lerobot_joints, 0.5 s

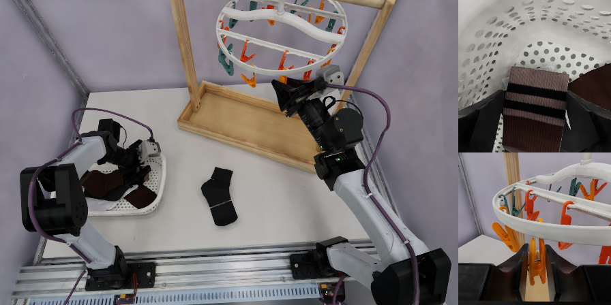R joints 13 63 51 30 -15 6, 361 -169 412, 82 46 33, 50 -87 -1, 20. L joints 3 101 65 -45 24 71, 333 282 38, 16 -41 -90, -94 -33 -2, 73. Camera -126 -29 888, 52 -1 -85, -5 -100 -2
{"right_j1.pos": 13.1, "right_j2.pos": 62.7, "right_j3.pos": 51.5, "right_j4.pos": 30.5, "right_j5.pos": -15.3, "right_j6.pos": 6.4, "right_grip.pos": 23, "left_j1.pos": 2.6, "left_j2.pos": 101.2, "left_j3.pos": 64.8, "left_j4.pos": -44.8, "left_j5.pos": 24.2, "left_j6.pos": 71.1, "left_grip.pos": 85}

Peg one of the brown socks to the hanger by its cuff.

{"right_j1.pos": 13.1, "right_j2.pos": 62.7, "right_j3.pos": 51.5, "right_j4.pos": 30.5, "right_j5.pos": -15.3, "right_j6.pos": 6.4, "right_grip.pos": 0, "left_j1.pos": 2.7, "left_j2.pos": 96.9, "left_j3.pos": 80.1, "left_j4.pos": -64.4, "left_j5.pos": 24.4, "left_j6.pos": 71.2, "left_grip.pos": 80}
